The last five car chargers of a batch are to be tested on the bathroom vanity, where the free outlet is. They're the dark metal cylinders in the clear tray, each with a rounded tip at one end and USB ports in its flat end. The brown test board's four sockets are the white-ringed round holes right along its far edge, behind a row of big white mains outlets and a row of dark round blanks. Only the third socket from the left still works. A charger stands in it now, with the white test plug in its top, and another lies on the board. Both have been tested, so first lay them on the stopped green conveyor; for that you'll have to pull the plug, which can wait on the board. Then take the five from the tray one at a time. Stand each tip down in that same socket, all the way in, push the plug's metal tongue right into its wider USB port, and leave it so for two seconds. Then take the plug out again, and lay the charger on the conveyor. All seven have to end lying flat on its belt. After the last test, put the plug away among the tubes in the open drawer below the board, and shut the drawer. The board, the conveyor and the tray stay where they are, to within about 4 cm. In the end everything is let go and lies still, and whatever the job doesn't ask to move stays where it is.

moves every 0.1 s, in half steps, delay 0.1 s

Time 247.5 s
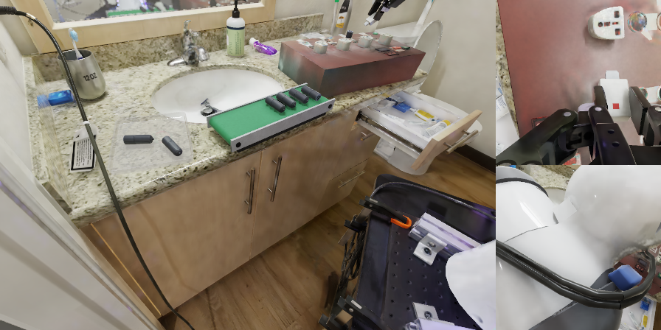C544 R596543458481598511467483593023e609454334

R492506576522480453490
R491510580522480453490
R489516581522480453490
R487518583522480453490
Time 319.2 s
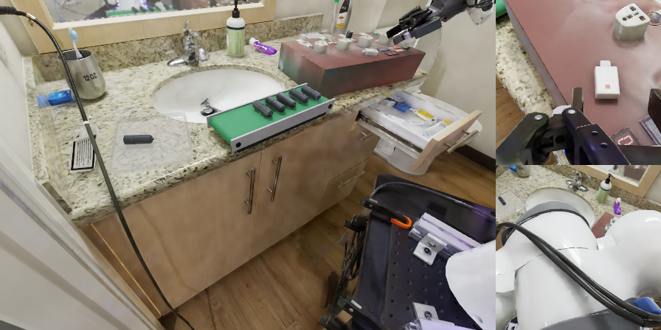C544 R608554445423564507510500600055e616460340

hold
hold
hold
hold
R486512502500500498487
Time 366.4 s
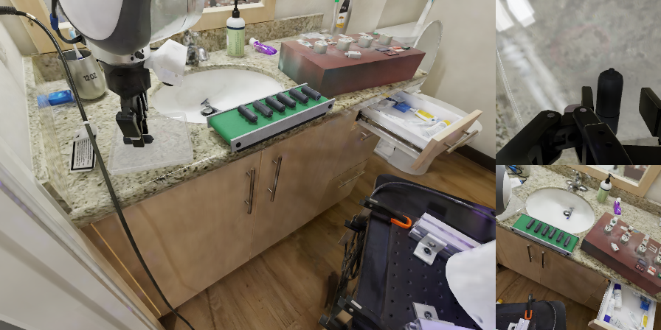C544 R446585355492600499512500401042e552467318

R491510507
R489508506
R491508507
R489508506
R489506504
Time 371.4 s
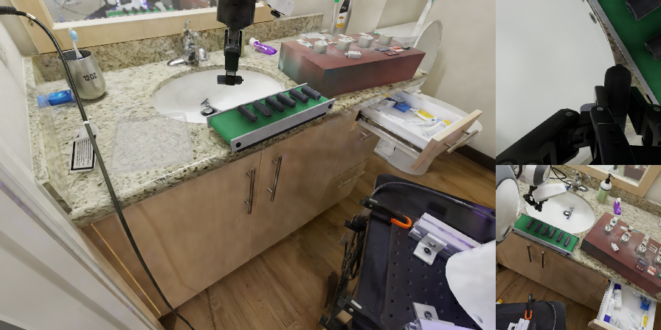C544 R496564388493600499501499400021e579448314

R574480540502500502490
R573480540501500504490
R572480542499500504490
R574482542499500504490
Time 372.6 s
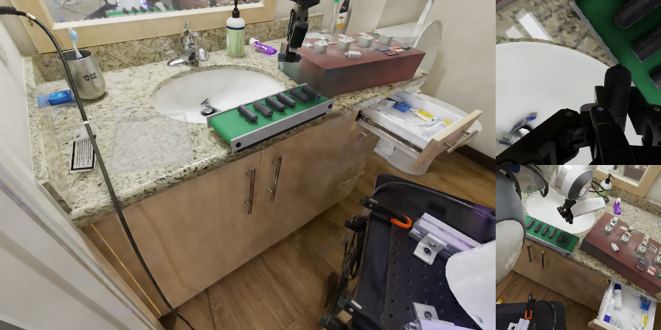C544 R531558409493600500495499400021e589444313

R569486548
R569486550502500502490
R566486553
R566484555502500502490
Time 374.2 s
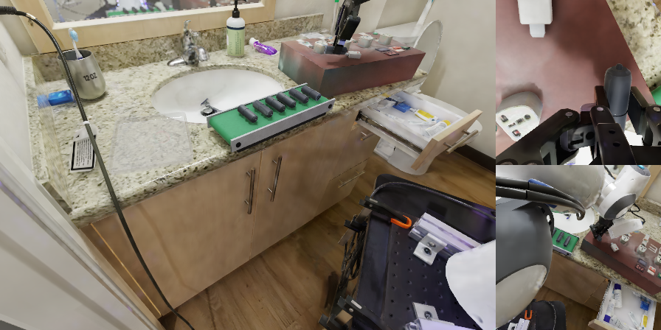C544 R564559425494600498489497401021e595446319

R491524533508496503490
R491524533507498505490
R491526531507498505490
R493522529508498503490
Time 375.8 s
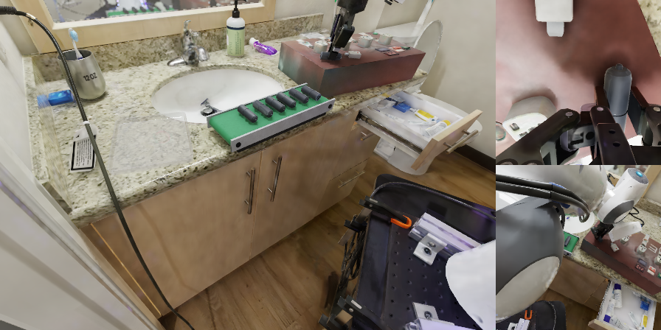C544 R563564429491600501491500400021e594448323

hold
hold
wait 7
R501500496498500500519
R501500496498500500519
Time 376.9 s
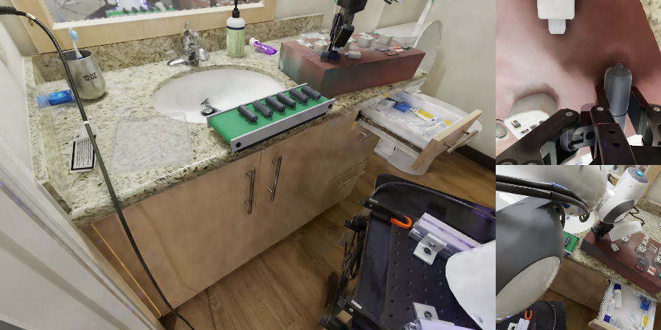C544 R563564430491600501491500400021e594448323

R501500496498500500519
R500500498498500500512
hold
hold
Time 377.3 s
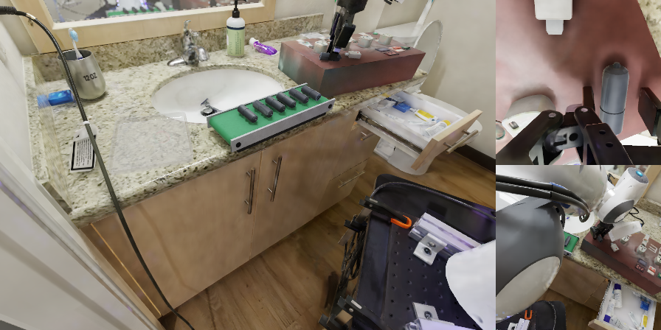C544 R563564429491600500491500400040e594448323

hold
hold
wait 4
R502482500
R504460501
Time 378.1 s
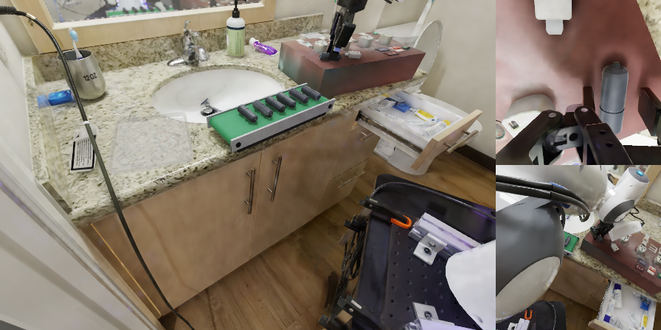C544 R563564429491600500491499400040e594448323

R504440501501500492500
R505426497500500486500
R505416495499502469500
R499414494499502457500
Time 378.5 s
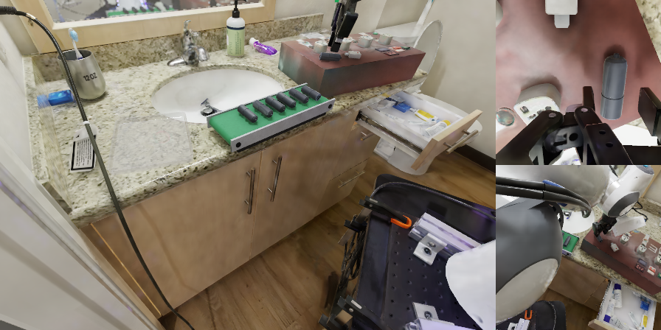C544 R563557430494600499491498400040e594448322

R486416496498502449500
R478422500499502445500
R466450509499502443500
R458478520499502443500
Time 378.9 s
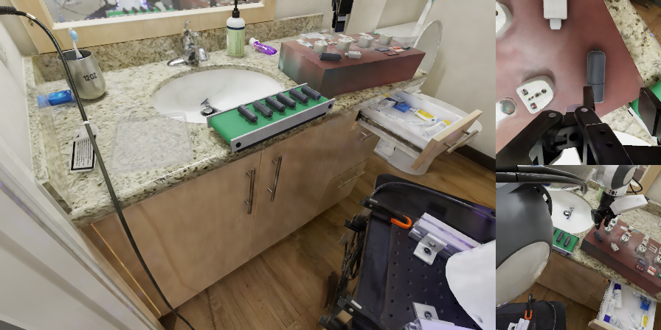C544 R561544428517598496491497400040e590448322

R461522526499502441500
R467552529499502441500
R479572529499502441500
R487576528499500441500
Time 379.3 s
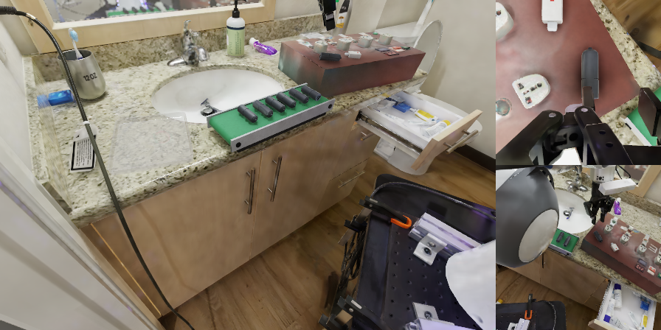C544 R556546427543590493490497401040e580455328

R496568528501500445500
R497556528504500452500
R500538526506500461500
R506522523508500473500
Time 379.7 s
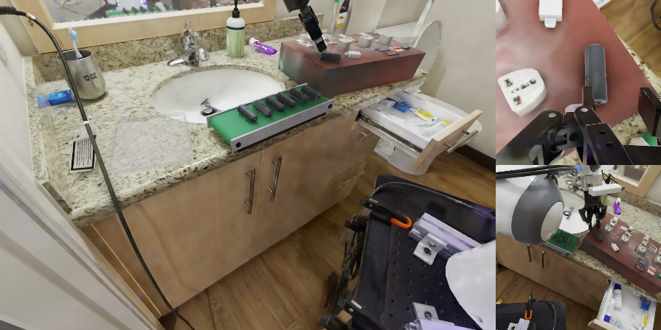C544 R555558428563577489489495401040e570467337

R511510520509498483500
R516500517508498489500
R514492514508498491500
R512494512507498493500
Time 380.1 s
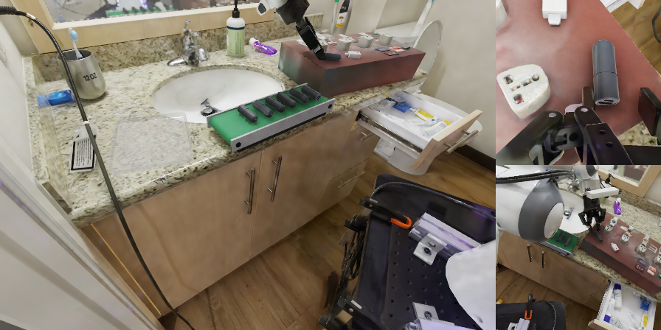C544 R556562429568572489488496401040e567473339

R513500510507496493500
R515504508507496493500
R517508507507496493500
R515508507507496495500
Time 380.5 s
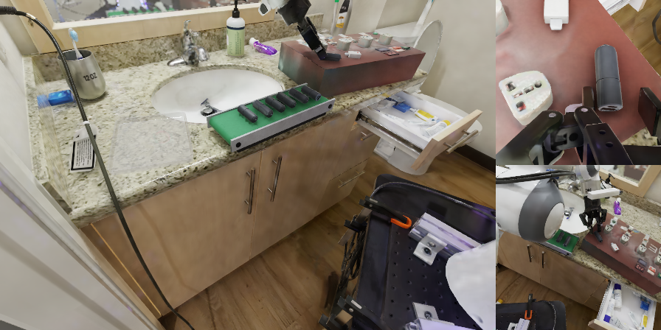C544 R558563429569572488487496401040e567473340

R513506508509496495500
R509504509509496495500
R506502511509496497500
R504502511509494497500
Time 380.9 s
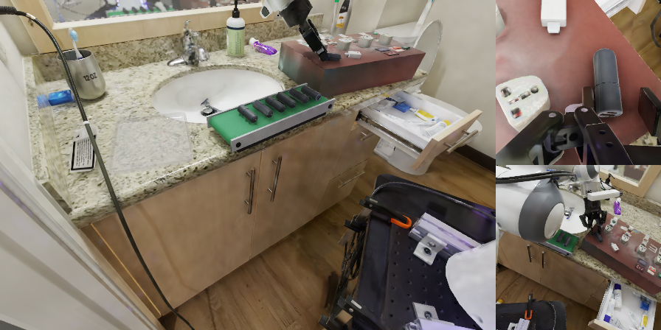C544 R559563429569571488487496401040e567473340

R504500511509494497500
R503500509509496497500
R502498502506498499500
R500494498
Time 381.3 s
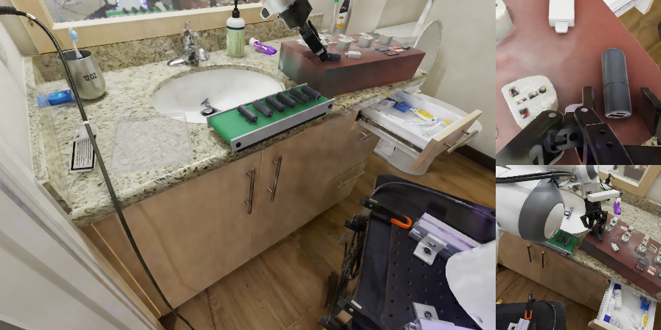C544 R560564430570571491488498401040e567473340

R499492496
R499492496
R501494496
hold
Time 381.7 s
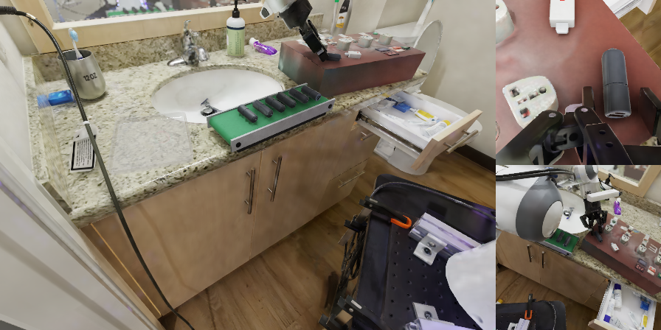C544 R559563430570571492489500401040e567472339

hold
hold
hold
hold
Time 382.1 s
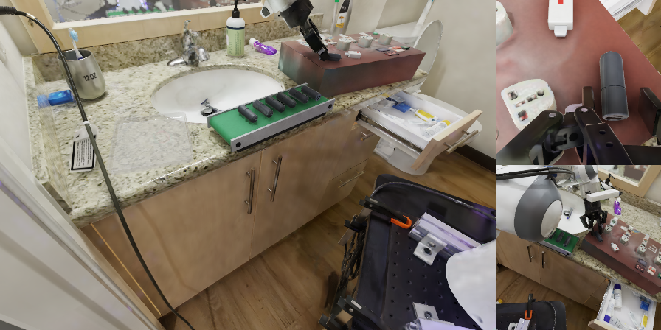C544 R560563430570571492489500401040e567471338

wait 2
R496500501500498500500
R496500501500496500500
R496500501500496500460
R496500499498496500460
R498498498498498500462
R498498498498498500472
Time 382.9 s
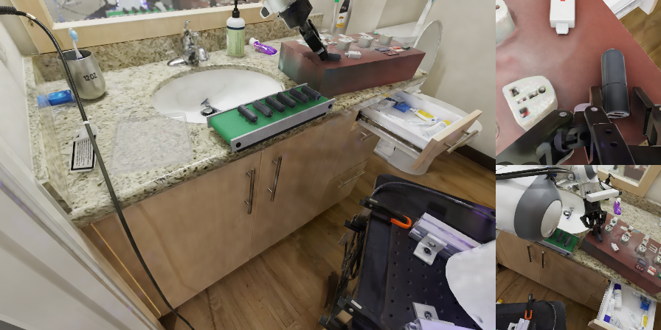C544 R559563430570571493490500401025e567471338

R500498498498498500479
R500498498498498500479
R500498498498498500479
hold
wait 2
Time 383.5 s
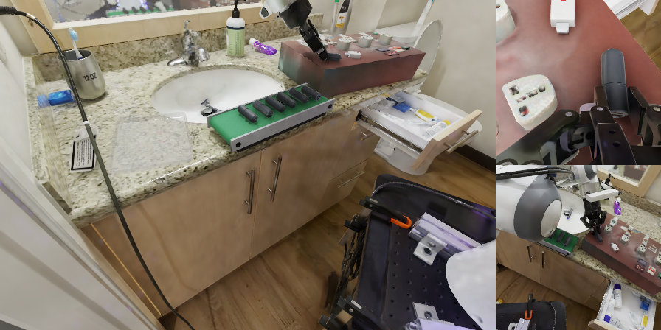C544 R559563430571571493491500400021e567471338

hold
R500478500502502500490
R500460500
R502440502511512506490
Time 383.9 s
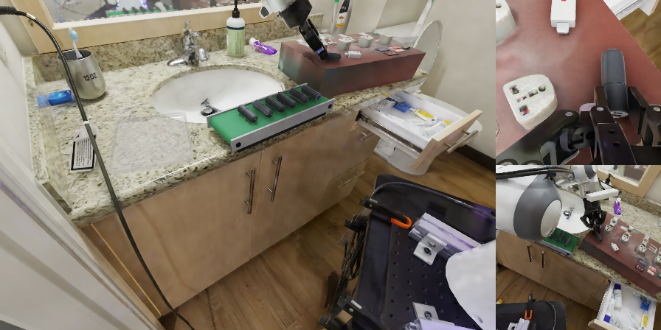C544 R559562430570571494491500400021e567470338

R504428501520522511490
R510424504528532515490
R514428502533540520490
R515438507535542522490
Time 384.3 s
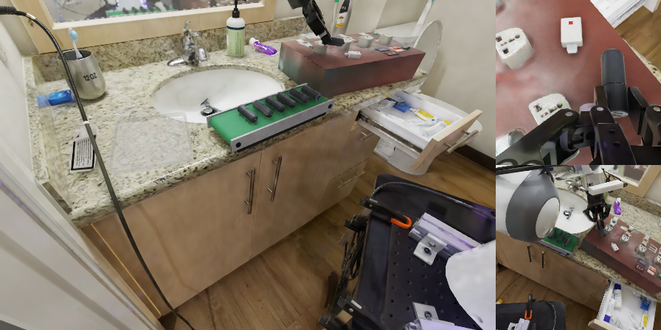C544 R559552432567574497484510402021e570466335

R518448513539544524490
R519456523538544526490
R522462528538544526490
R525468536538542526490
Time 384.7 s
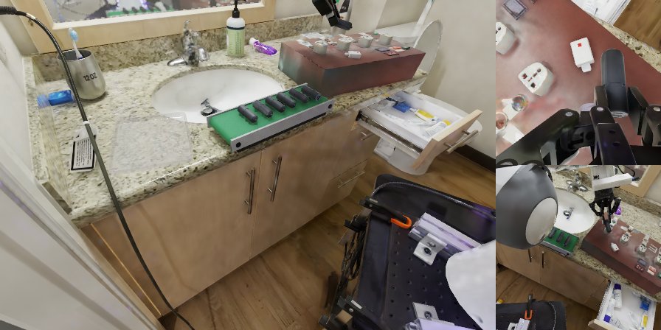C544 R562541435559581500465525410021e575459331

R526472541538542526490
R525478545540542527490
R527480547540544527490
R529486549538544526490
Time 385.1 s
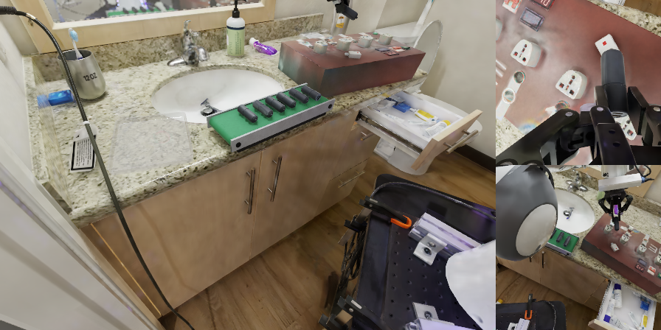C544 R567535442550586507446537425021e579456329

R530490551538542528490
R530494553538542528490
R531498556538542526490
R531502556538542526490
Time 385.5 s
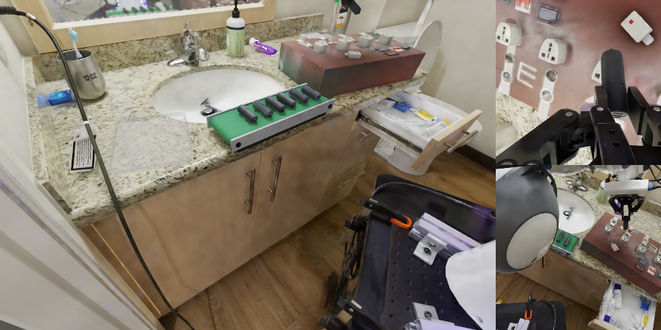C544 R573533450542589516429543444021e583453328

R531506558538542526490
R531510558538542526490
R533512558538542528490
R533516558538542528490
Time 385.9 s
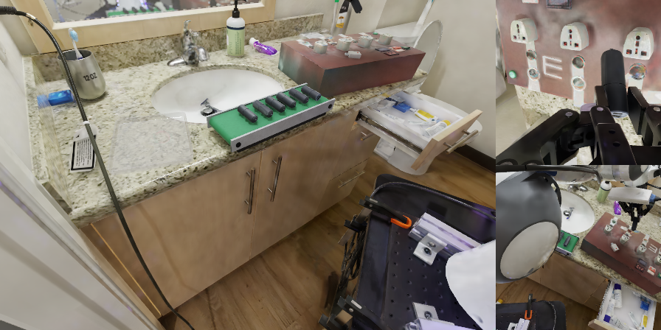C544 R578533459537589526416544468021e586453328

R533518558538542528490
R533522558538542526490
R533526560538542526490
R533532562539542524490
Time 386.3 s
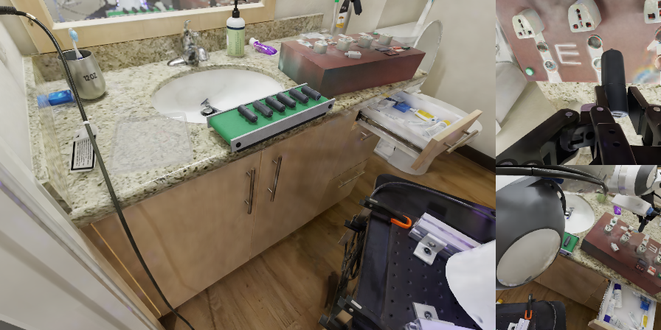C544 R584534467532587538407537493021e587453328

R534538564539542523490
R534544564539540523490
R532548564539540521490
R523536548528530513490
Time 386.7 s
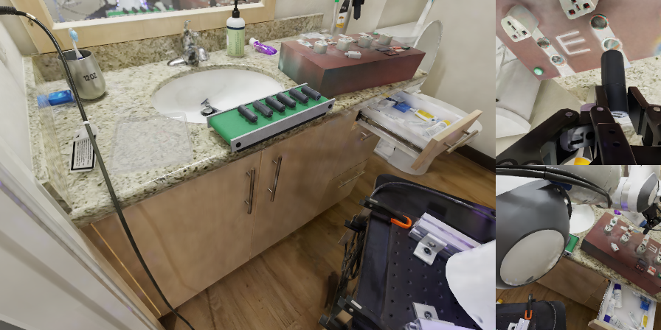C544 R589539475529583548404523517021e587454331

R516536541525528510490
R510532538525526510490
R510532538525526510490
R509526532519518507490
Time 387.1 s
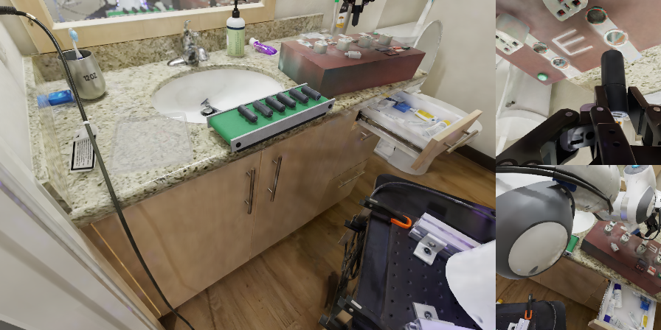C544 R591544479530579554406513532021e585457334

R508524528517516505490
R506520525515516505490
R506518523515516505490
R504518523515514505490
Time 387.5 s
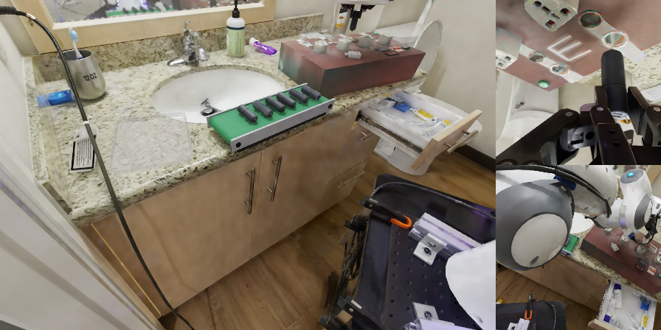C544 R592548480531576557408507540021e582459335

R504518523516514503490
R505514521514510502490
R503512521512510500490
R503510521510508500490
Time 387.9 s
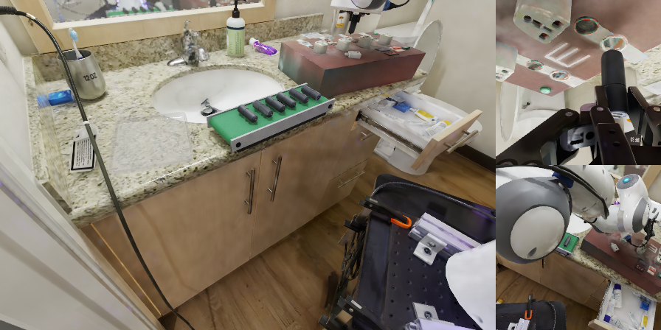C544 R593551481531574560411502545021e580461336

R503506519508506499490
R501502518506504499490
R501498518506504499490
R501496516504504499490
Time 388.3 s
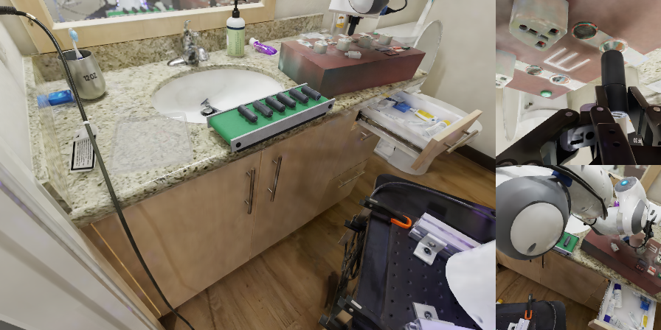C544 R593552481532573560411500546021e578462337

R501498516505504497490
R501498516
R499498516
R499498516
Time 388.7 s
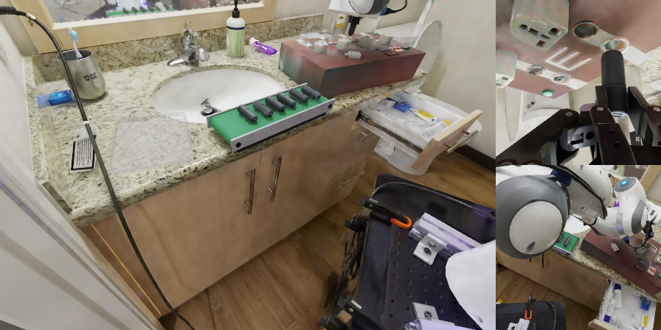C544 R593552482533573561412500547021e578463337

R500498514
R500498510
R501498506
hold
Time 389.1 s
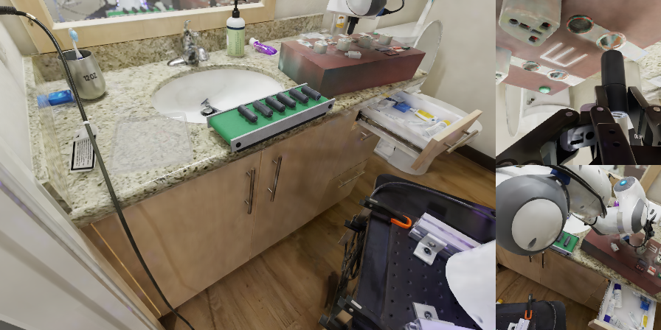C544 R593552484534571561412500548021e577464338

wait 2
R503500496
R503500496
R503500496
R503500496
R503500496
R503500496
R503500496
R501504496
R501506494
R501508494
R499512494
R499514494
R499516494
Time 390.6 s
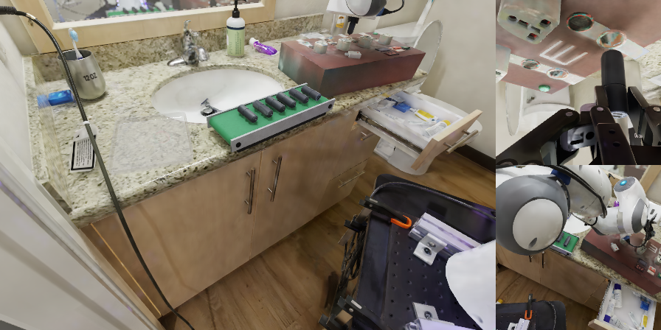C544 R593552484534571562412501548021e577464338

R499516496
R496516497
R496516497
R496516499
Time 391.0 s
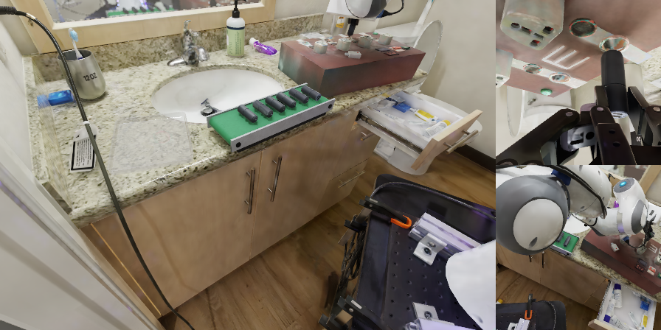C544 R594553483534571561412501548021e576465338

R496518499
R496520499
R494524499
R494526501
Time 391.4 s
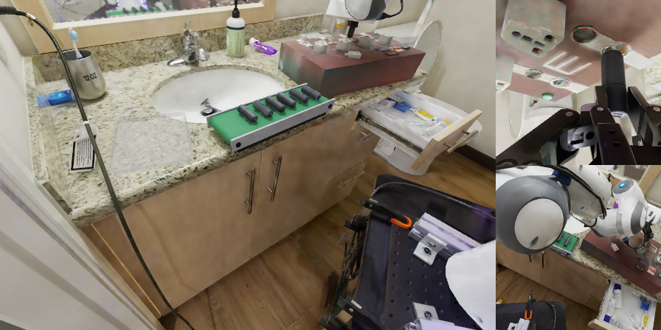C544 R594555483535572560413502549021e576465339

R494530501
R496534501
R498538500
R500540498
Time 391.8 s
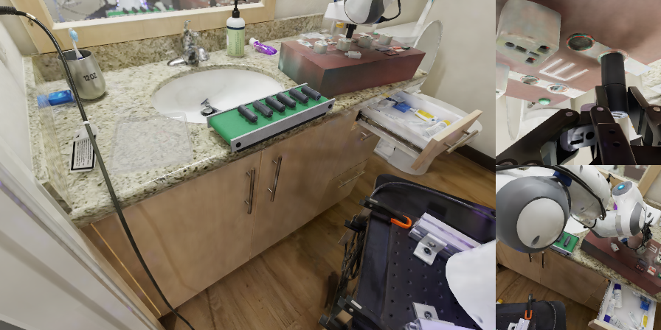C544 R593557483534571561412501548021e575466339

R500540498
R500536498
R500532498
R500524498
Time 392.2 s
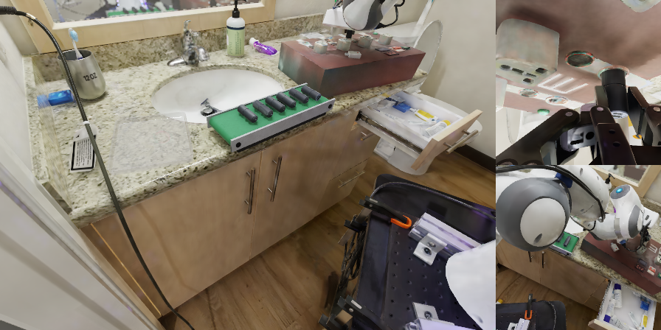C544 R593561483534572561412501548021e575468340

R500520498
R500516498
R500514498
R500512498
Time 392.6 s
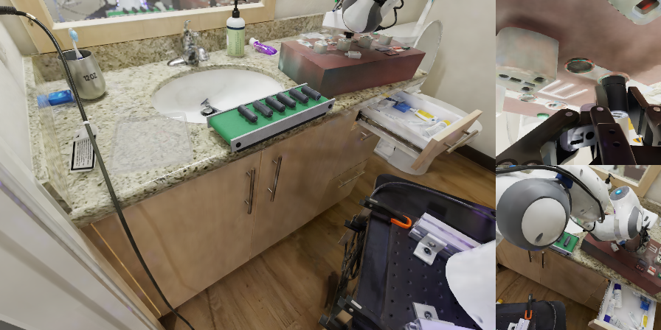C544 R593562483534572561412501548021e574469341

R500512498
R500512498
R500508498
hold
hold
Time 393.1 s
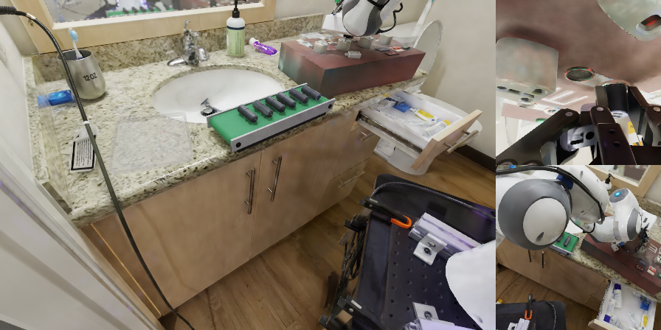C544 R593564483534571561412501548021e574470341

hold
hold
hold
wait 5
R500498500500500502525
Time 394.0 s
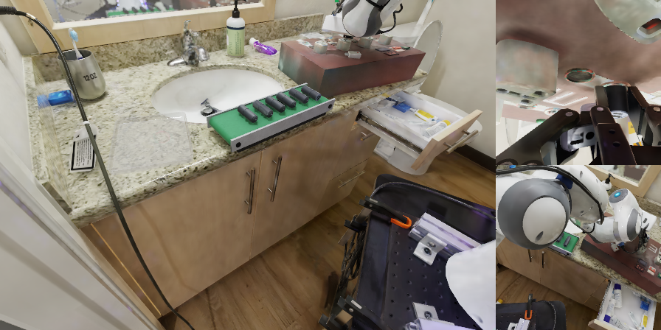C544 R593564483534571561412500548021e573470341

R500498500500498500525
R500498500500498500525
R498498500500498500517
R494500499500498502509
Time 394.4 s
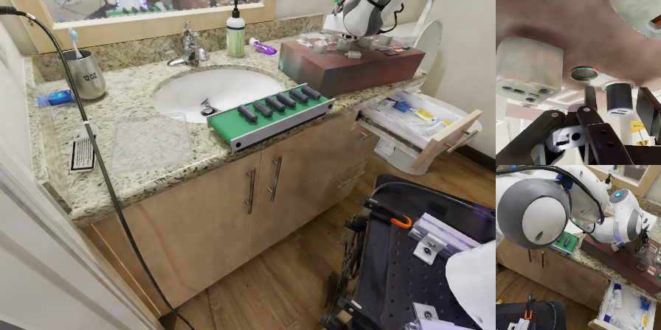C544 R594563483534571561413500549042e573470341

R492500499
R494500499
R494500499
R496500499
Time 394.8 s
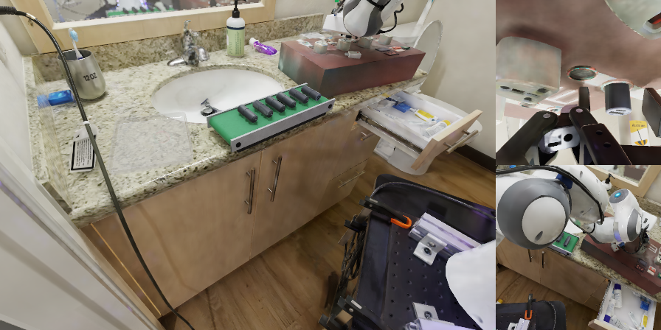C544 R594563483534571562412500548046e573470341

hold
hold
hold
R496484489
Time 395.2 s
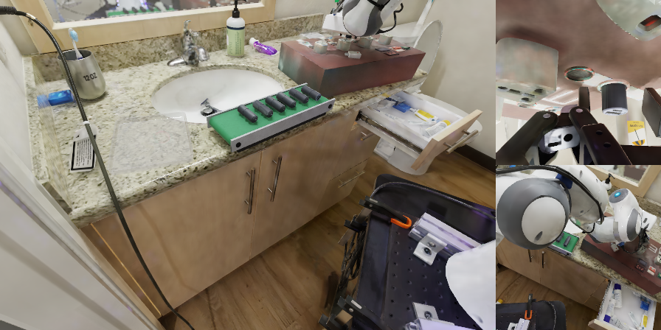C544 R593563483533571562412500548046e574469341

R489468478
R486450471495504505500
R487436466492508513500
R493424466484516522500
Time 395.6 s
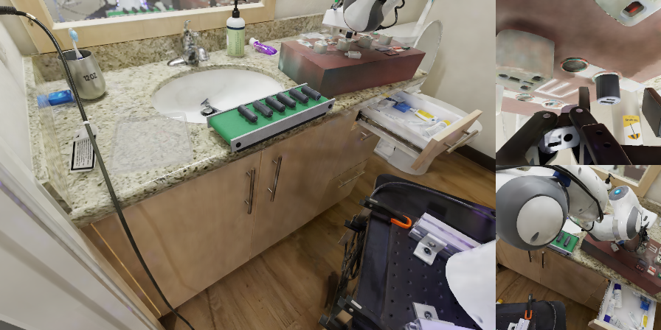C544 R591559482531572562412498548046e575466339

R497418467479522531500
R503414470474524538509
R506412475473524540509
R510416475475526541507
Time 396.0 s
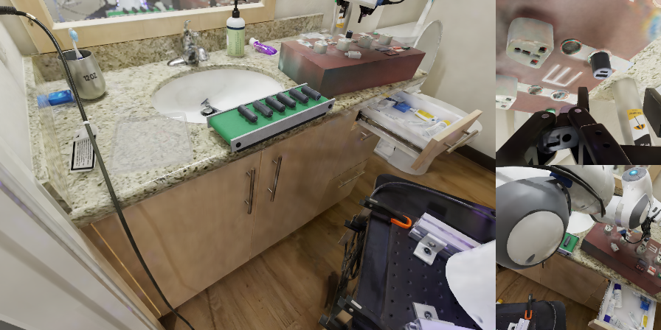C544 R589547477524582552418488556052e583458334

R508422473475526541500
R507432467473526540500
R508438465473526540500
R511444457474528538500
